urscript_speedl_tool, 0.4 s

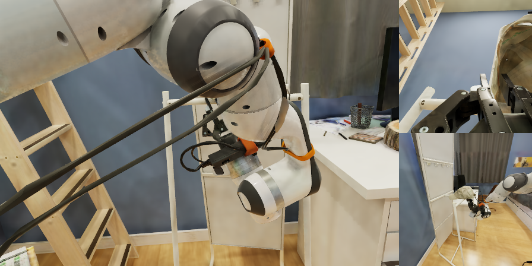R 25 119 714, -37 -83 43, 93 -33 16, 20. Camera 382, -2 28 96, 100 7 0

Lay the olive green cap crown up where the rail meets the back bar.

speedl(in_tool([0.003, 0.001, -0.004, 0.00, 0.00, 0.00]), a=5)
rq_move(197)
